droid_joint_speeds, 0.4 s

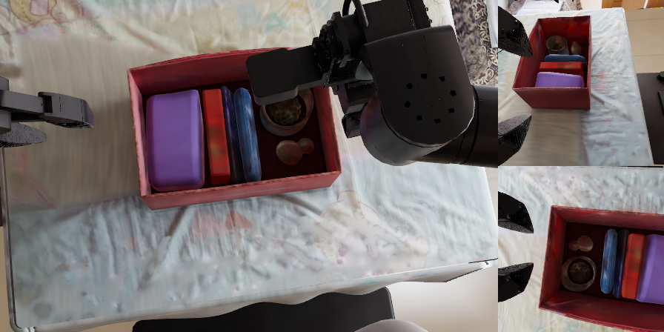R joints -70 -38 82 -116 23 71 93, 423 -135 183, 0 0 -100, 100 10 0, 41. L joints -64 59 -58 -80 -13 -73 -64, 423 213 252, -1 -50 -87, 2 87 -50, 75. Camera 200 24 1014, 19 -3 -98, -14 -99 0

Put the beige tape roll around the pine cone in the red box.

[-0.36, -0.44, 0.05, -0.32, -0.38, -0.08, -0.01, 0.24, 0.00, 0.00, 0.00, 0.00, 0.00, 0.00, 0.00, 0.17]
